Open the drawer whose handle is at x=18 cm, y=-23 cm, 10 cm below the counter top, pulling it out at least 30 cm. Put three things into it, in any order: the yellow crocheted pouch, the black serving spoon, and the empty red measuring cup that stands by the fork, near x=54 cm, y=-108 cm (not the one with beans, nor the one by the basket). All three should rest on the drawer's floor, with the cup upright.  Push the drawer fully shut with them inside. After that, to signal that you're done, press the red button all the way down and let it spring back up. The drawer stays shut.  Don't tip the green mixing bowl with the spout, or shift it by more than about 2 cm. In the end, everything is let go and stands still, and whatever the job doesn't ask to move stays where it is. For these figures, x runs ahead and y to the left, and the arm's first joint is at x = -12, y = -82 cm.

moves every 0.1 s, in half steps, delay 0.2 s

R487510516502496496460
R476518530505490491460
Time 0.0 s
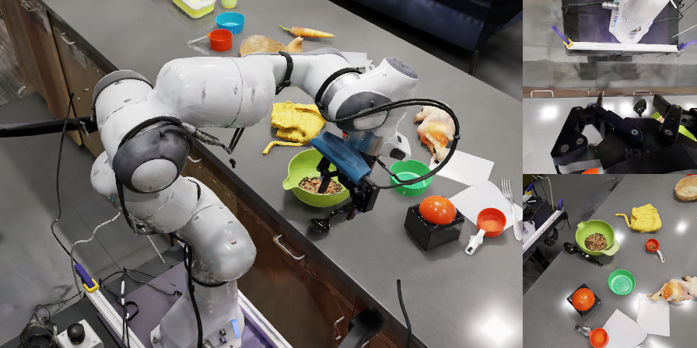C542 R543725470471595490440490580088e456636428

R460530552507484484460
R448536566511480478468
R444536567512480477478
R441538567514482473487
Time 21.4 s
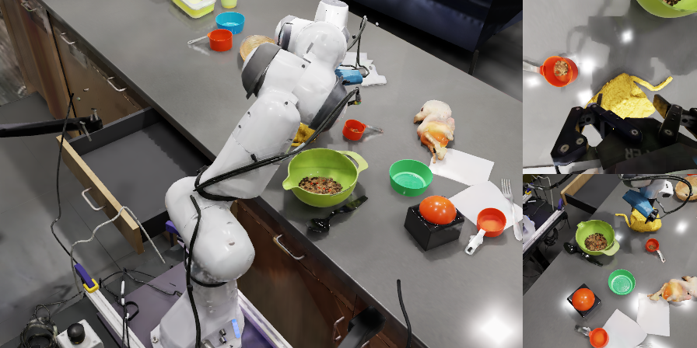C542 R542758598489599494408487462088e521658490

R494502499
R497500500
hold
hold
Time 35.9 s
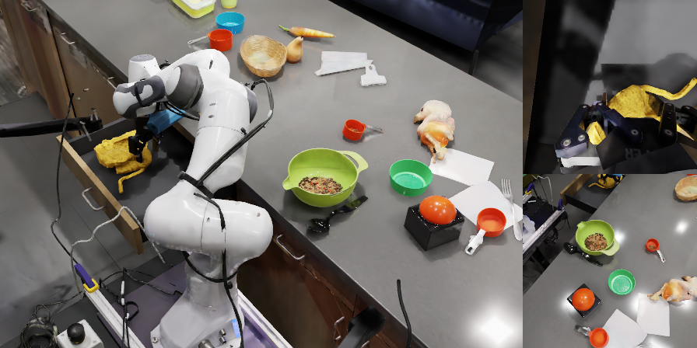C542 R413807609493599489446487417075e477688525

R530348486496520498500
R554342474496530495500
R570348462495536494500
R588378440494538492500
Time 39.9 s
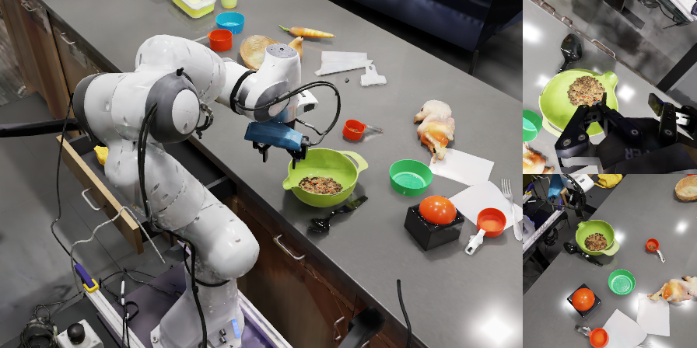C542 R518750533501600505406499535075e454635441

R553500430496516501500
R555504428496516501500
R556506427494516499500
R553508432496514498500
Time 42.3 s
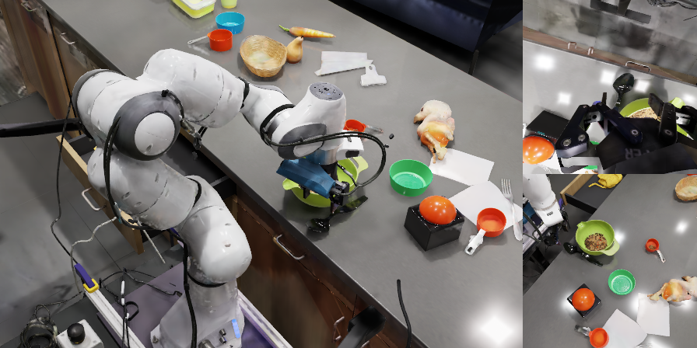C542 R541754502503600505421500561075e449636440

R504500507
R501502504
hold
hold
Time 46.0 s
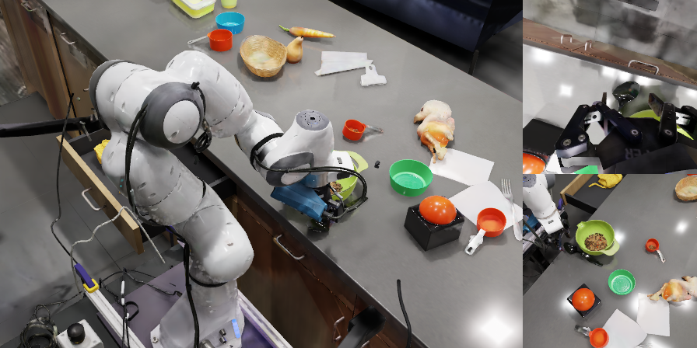C542 R540770504511599512421501562075e459633444

R511544517506498498500
R510540512
R512536511
R512532511506500498500
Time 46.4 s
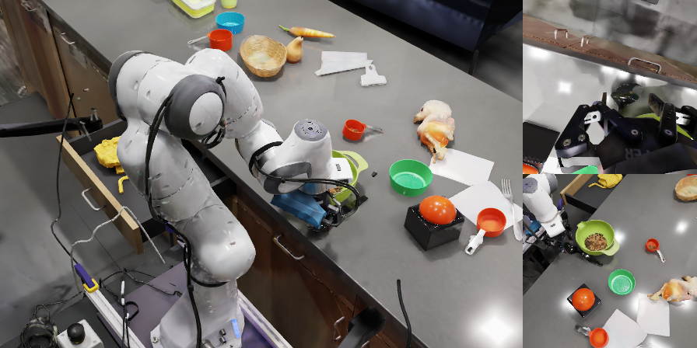C542 R540775505511598514421500561075e466632447

R513530513506500498500
R512528511
R512524508
R514518507
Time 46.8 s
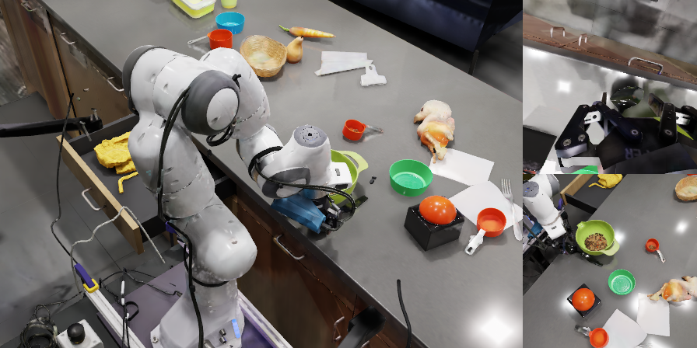C542 R541778506511598515421500561075e471631450

R514512507
R515508508
R515508508
R511508507
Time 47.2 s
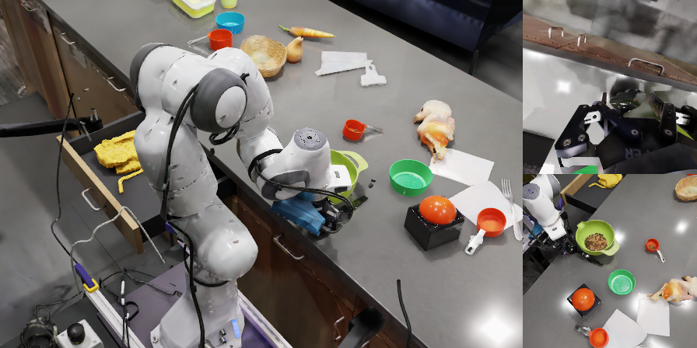C542 R541780506512598516421499561075e475631451

R507508505
R504504502
hold
hold
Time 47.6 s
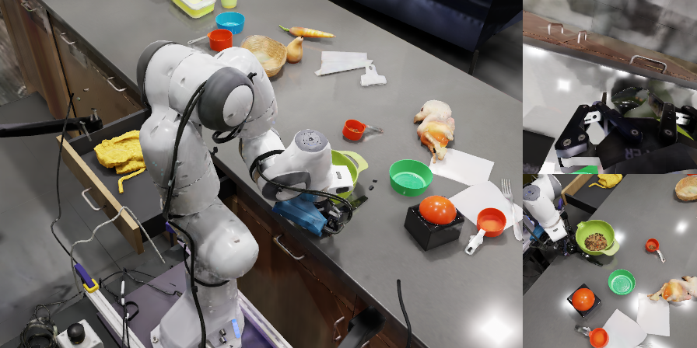C542 R542781507512598516421500561075e477631452

hold
hold
hold
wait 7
R496500498
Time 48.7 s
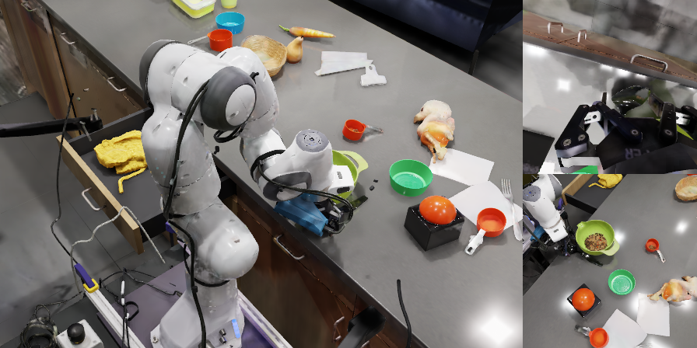C542 R543781507512598517421500561075e477631453

R495502497
R495502497
R496502498
hold
hold
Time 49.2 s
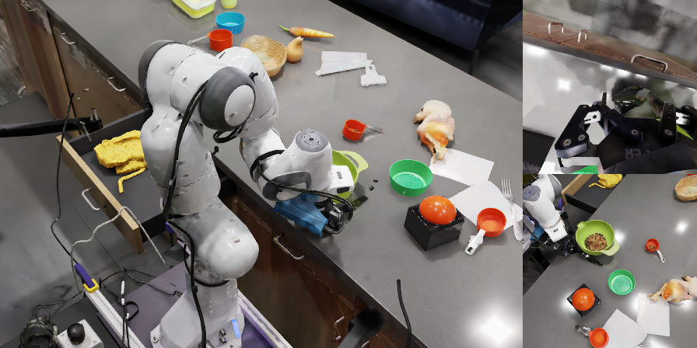C542 R542781507512598517421500561075e477631453

hold
R500502503500500500460
R501504504500500500460
R501504504500500500460
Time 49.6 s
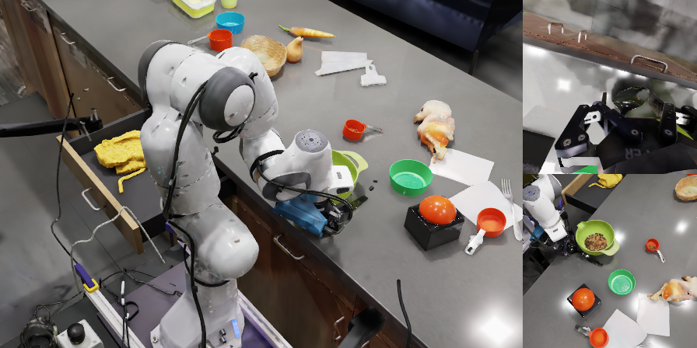C542 R542781507512598516421500561074e477631452

R501504504500500500460
R503504503500500500460
R503504503500500500460
R503504503500500500460
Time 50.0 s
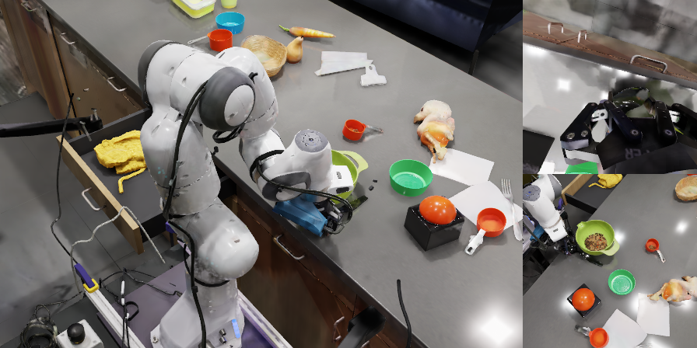C542 R542781507512598517421500561057e477631452

R503504503
R503504503
R504504502
R503504500
R503504500
R503504500
hold
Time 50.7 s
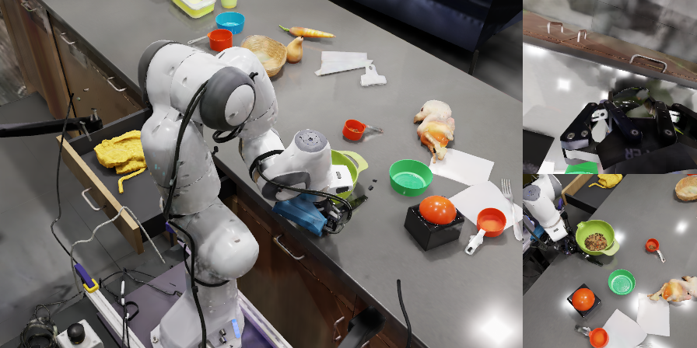C542 R542781507513598517421500561057e477631453

hold
R500504497
R499504496
R499504496
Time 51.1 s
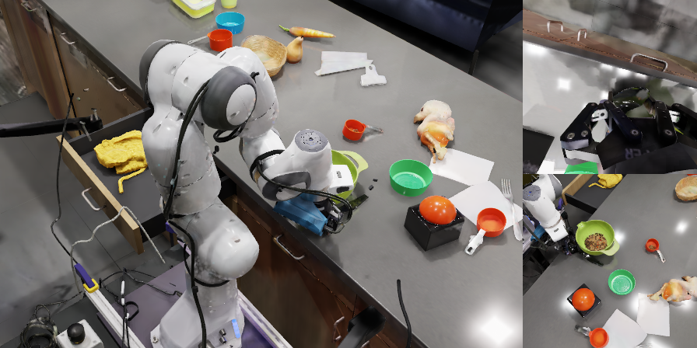C542 R543781508513598517421500561057e478631453

R507494486
R515486477
R535458463498502501490
R553432454
R574392457497506503490
R586362462498508501490
R562384472497508500490
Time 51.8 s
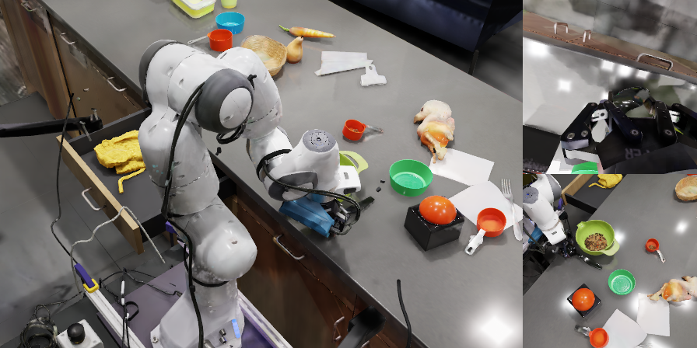C542 R547778504512598516421499562057e476631451

R532418479497506500490
R503458482496504501490
R490480482496504501490
R490486482496504501490
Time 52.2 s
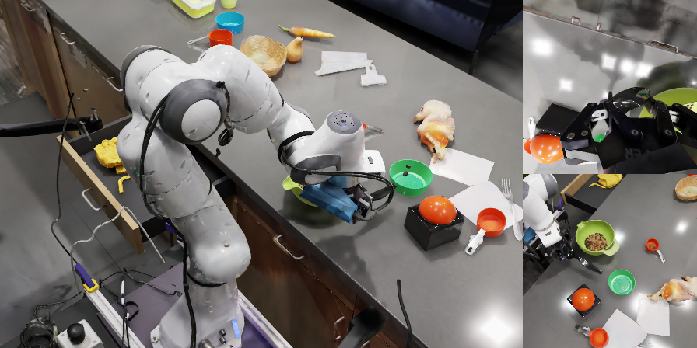C542 R558764502513598517423499563057e467632447

R492486484496504501490
R493486485
R495488488
R496492493
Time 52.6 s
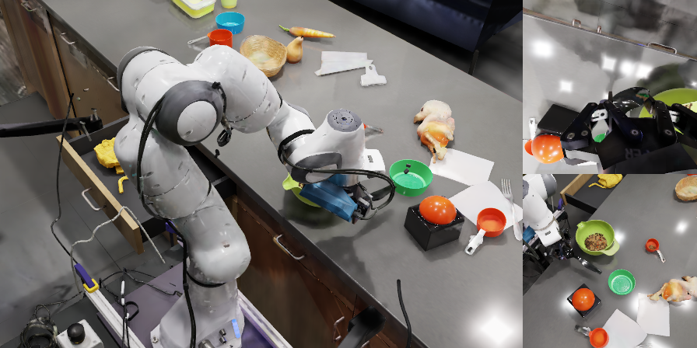C542 R557763501512598515423499564057e465632446

R496496495
hold
hold
hold
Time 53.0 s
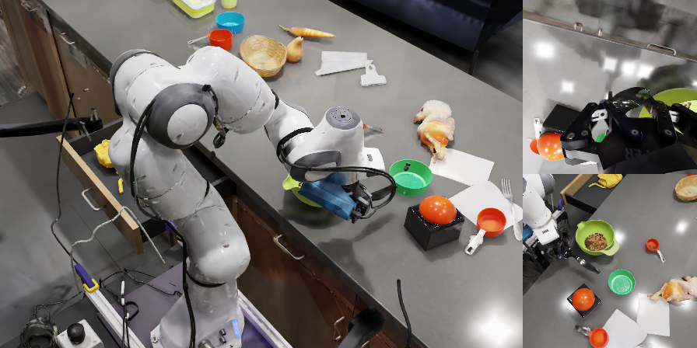C542 R557761500512598515424500565057e463632445

R501504502
R503502503
R503502503
R503502503
R503502503
R503502503
R503502503
R503502503
R504502502
R504502502
R504500502
R504500502
R504500502
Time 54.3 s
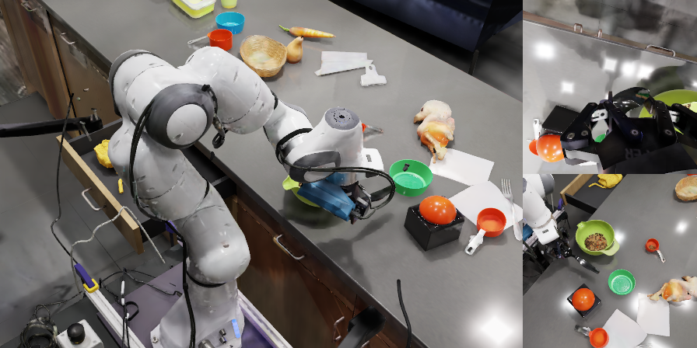C542 R556762500512598515424500564057e463632445

hold
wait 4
R506488508
R512478514
R524450529500498500490
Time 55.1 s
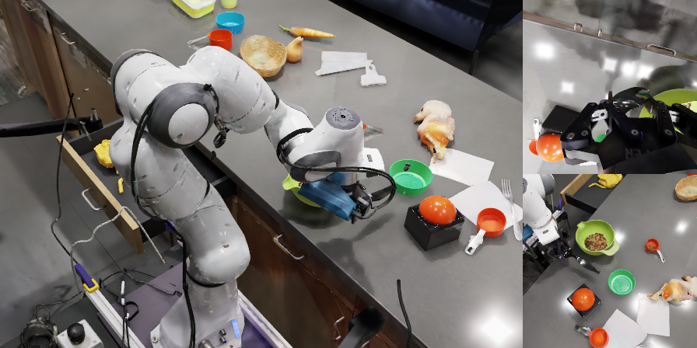C542 R557762500512598515424500565057e463632445

R532426541
R531410565498496504490
R526404585498494504490
R504428593497490505490
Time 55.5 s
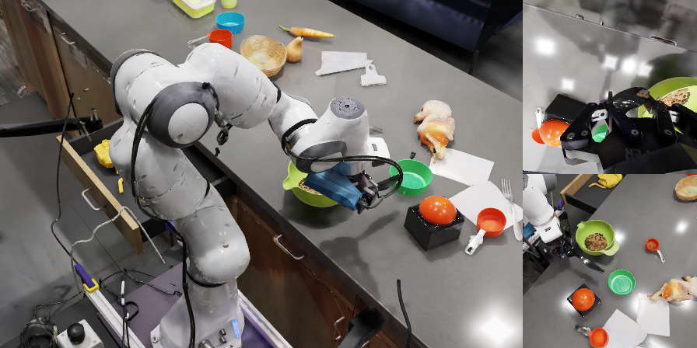C542 R562753506514598516423501563057e463632446

R486458595497486505490
R472484594495484507490
R460500593495486507490
R455506592495486507490
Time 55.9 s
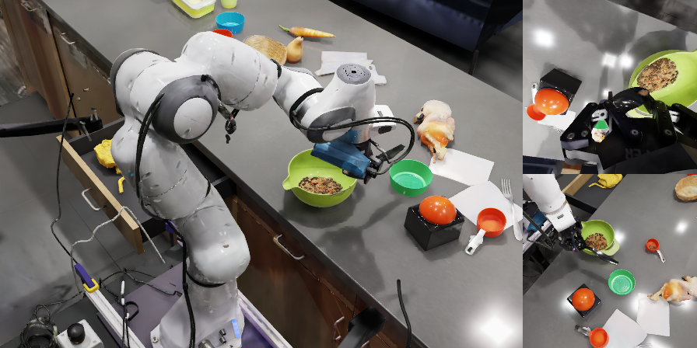C542 R564744519514598517419501559057e464632448

R453506591497486505490
R448506588497486505490
R447506586498488504490
R444508583498488504490
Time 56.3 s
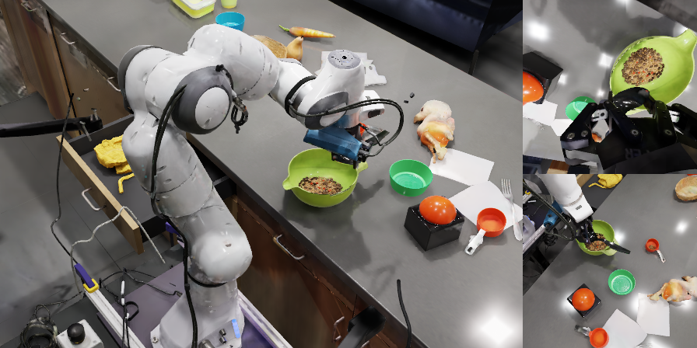C542 R557745534511598517415501552057e469631451

R439510580498488501490
R436512577498488501490
R434512573500488500490
R429512567500488500490
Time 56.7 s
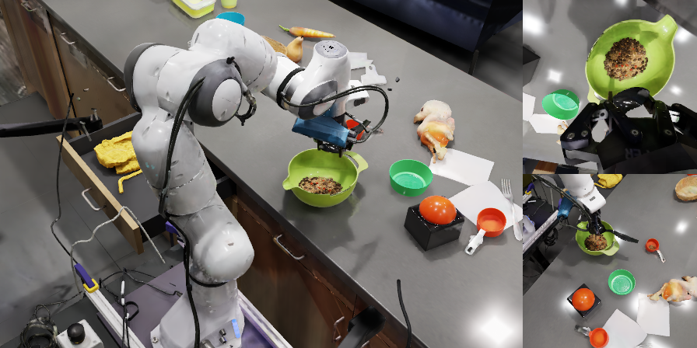C542 R550746544509598517412500547057e472631454

R423514561500488500490
R421514558500486500490
R416516549500484500490
R412516545500482500490
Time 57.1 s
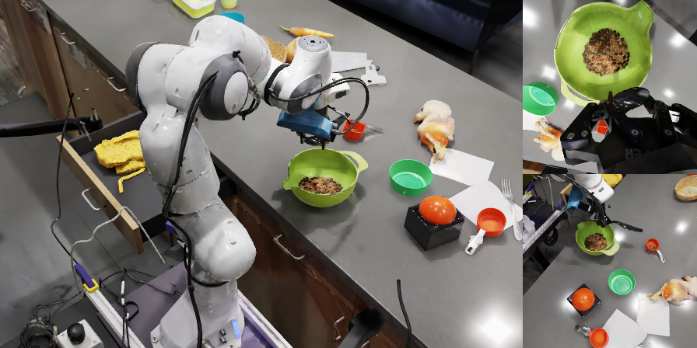C542 R539749554507598518409500540057e473632456

R410516539502482499490
R408518530502484499490
R406520521502484499490
R402522514500486500490
